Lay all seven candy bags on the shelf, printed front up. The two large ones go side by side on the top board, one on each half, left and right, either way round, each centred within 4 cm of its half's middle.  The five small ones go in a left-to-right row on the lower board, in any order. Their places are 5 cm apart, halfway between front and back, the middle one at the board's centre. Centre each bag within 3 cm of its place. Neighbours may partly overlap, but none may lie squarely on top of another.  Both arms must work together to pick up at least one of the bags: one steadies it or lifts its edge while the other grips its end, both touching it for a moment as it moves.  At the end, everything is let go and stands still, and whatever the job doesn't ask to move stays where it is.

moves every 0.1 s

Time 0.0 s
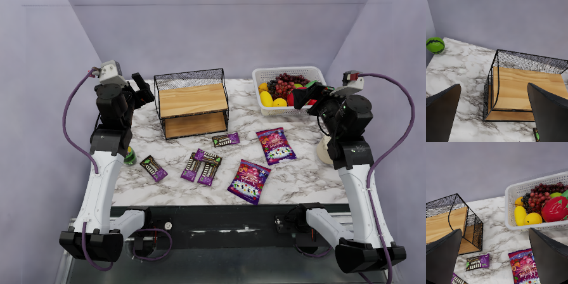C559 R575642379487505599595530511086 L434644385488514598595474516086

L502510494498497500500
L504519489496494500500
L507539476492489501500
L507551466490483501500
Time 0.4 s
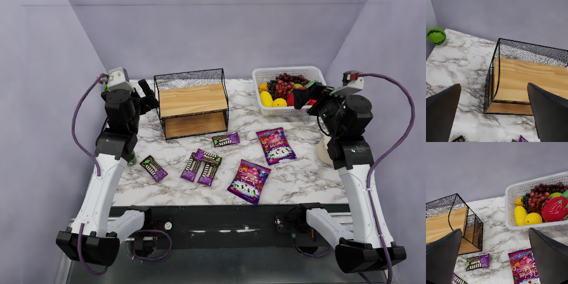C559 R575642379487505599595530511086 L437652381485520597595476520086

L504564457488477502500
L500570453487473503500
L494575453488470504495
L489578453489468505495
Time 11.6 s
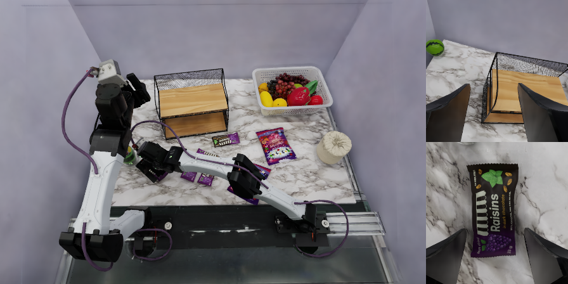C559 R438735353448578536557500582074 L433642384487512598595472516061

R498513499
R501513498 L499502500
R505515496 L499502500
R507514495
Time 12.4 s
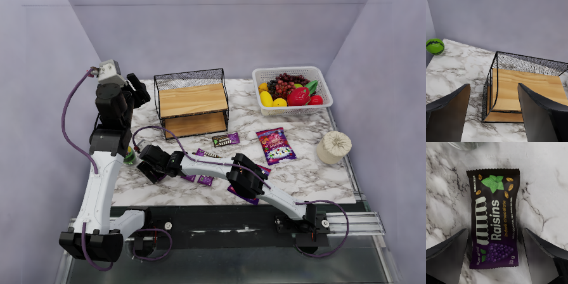C559 R437738354444572540557499582069 L433643384487513598595472516061

R513522492496500494491
R514522491496500494491
R514523490495500493491
R514522490495500493491
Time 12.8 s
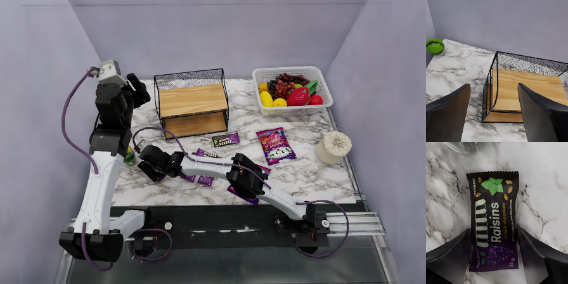C559 R436738355443571541558499582057 L433643384487513598595472516061

R515522490495500493491
R515521490494500493491
R515521490494500493491
R512510492494500493491
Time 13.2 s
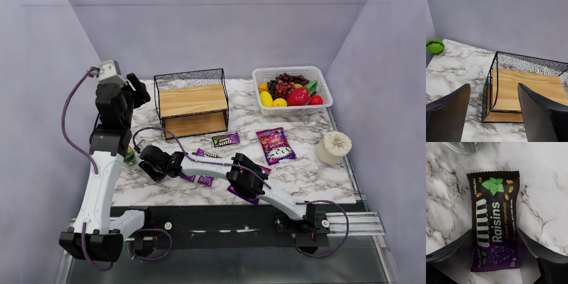C559 R436738355443571541558499582051 L433643384487513598595472516061

R509498493494500493491
R507484494494500493495
R504470497496500494495
R512454502497497497495
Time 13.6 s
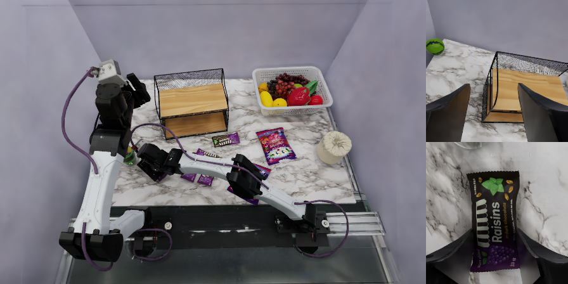C559 R437734353446576537556500583050 L433643384487513598595472516061

R522442506497493498506
R546442511497484500500
R563432517498477503500
R580426523500471509500 L507506496498503497500
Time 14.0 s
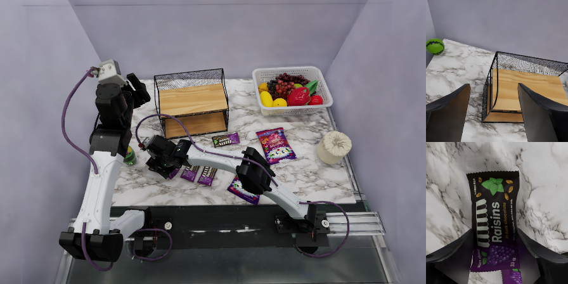C559 R452729353449583523544503590050 L433643384487513598595472516061

R575418528503468519500 L514512493496505494500
R573427522505465523500 L528525485492510487500
R572440512506462523500 L541536478488515481500
R573452504506461523500 L552549471483519475500
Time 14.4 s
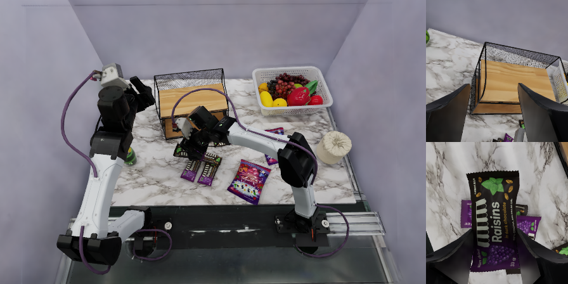C559 R480712362434575507520509598050 L440645381496518598592462510061

R576457498506460523500 L558560468479521472500
R575461493506462523500 L562566467476523470500
R575464488506464523500 L564566465475523469500
R562471480505469520500 L564562463475523469500
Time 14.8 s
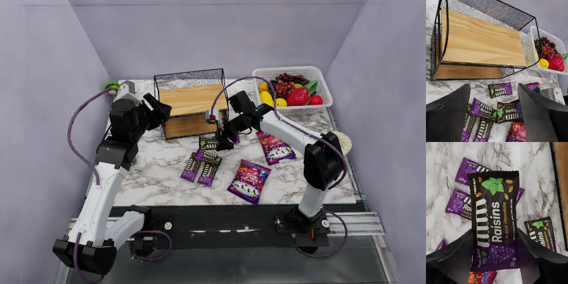C559 R504704368422562490492505600050 L457661373523533592580440502061

R550477474503473517500 L564557462476523469500
R532481472501479514500 L564553460476523468500
R521483473500483512500 L563549461477523468500
R512483477499488509500 L560541462479522469500
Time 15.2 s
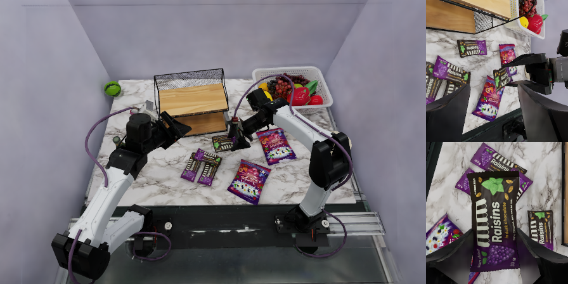C559 R515703365420556478474500597050 L474678362551543575561421504061

R507484481499492508500 L557534464481520470500
R504485486498496506500 L548525469484518473500
R502485489498497506500 L541519473487515476500
R502485490498498505500 L530513480490512481500
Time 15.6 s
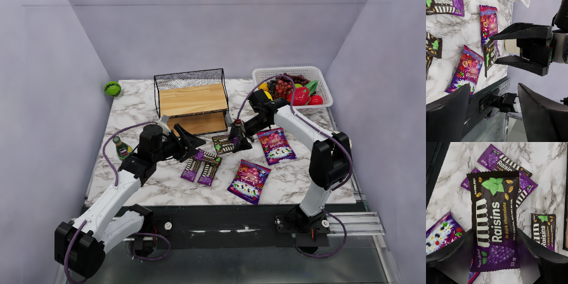C559 R515702363420554475470499595050 L488687354570539559541410511061

R502485490498499505500 L524509483493510485500
R502487492498499504500 L515506487496507490500
R501489494499500503500 L509504491498505494500
R501495496 L505505492498504496500
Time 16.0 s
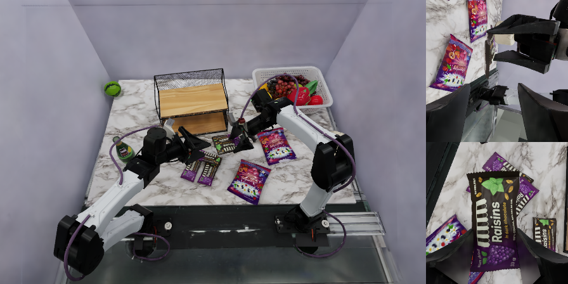C559 R516698361418551474469498595050 L492687352576534555533406512061

L503507493498503498500
R500502500 L502509493498503499500
R500503501 L502510493498503499500
R500503501 L502509494498503500500
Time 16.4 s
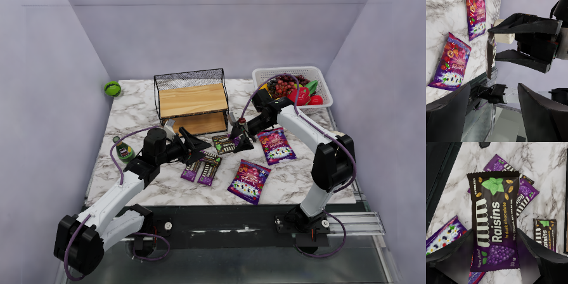C559 R516698361418550474469499595050 L493688351577534553532406513061

R500503501 L501506495
R500503501 L501501498
R500503500
R501503500
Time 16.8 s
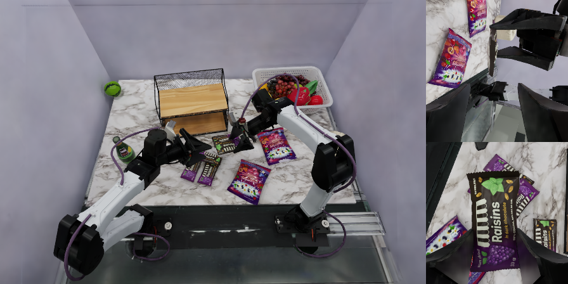C559 R516698361418550473469499595050 L493689350579534552532406513061

R501503500
R500502500
hold
hold
hold
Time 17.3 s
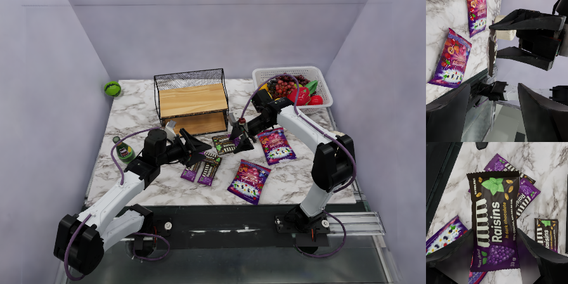C559 R516698361418550473469499595050 L493689350579534552532406513061

hold
L509505505499499499500
L517510509497498497500
L526514514495497496500
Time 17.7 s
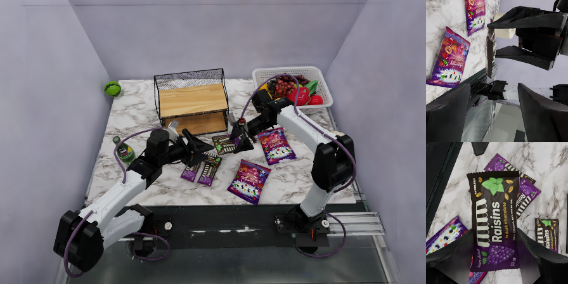C559 R516698361418550473469500595050 L496690350580534550531406514061

L529517520493494495500
L523509520496493495500
L517500519499493494500
L508491515503494494486
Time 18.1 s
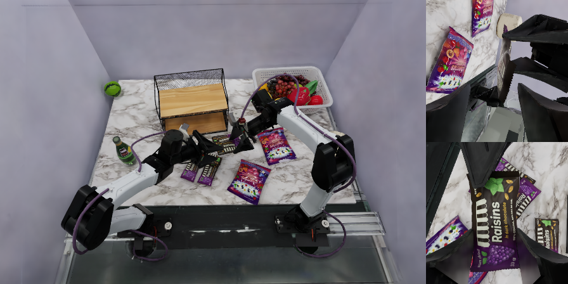C559 R516698361418550473469500595050 L504697354579537548530407522060

L504490512503495496486
L502492509502496497460
L501494506501497498460
L501495506501497498460
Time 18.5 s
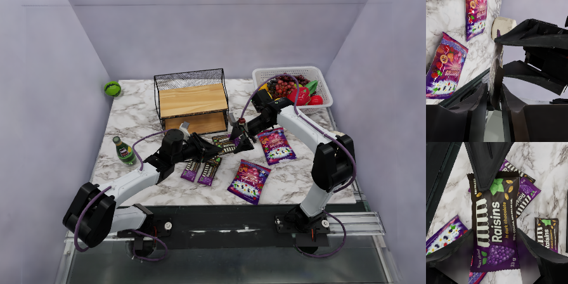C559 R516699361418551474469500595051 L505696355580534550528406520013

L500497505500497499483
L500496505500497499492
L500493505501497498494
L500493504500498498495
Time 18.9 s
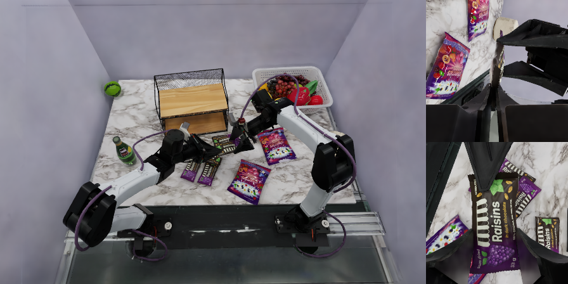C559 R516699361418551474470500595051 L505697355579535550528406520005

L500493504501498498495
L500493504
L500494503
L500494503
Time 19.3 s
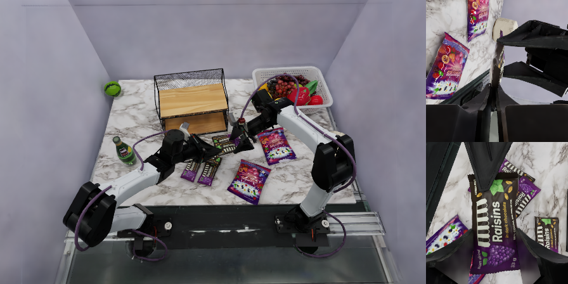C559 R516699361418551474470500595051 L505697356579535550528406522005

L501494503
L501494503
L500494502
L500494502
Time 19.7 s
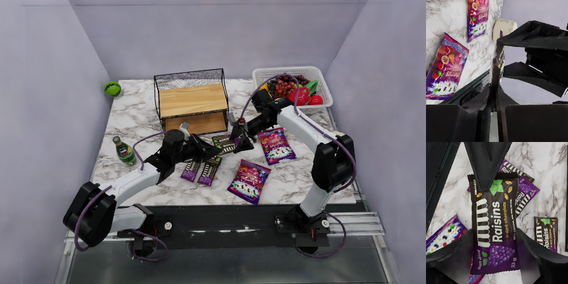C559 R516699361418551474470499595051 L505697356579535551527406522005

L501494502
L501495501
L501495501
L500495501
L500495501
L501495501
L501496500
L501496500
L501496501
L501496501
L501496501
L501497501
R500500500500500500529 L501497500
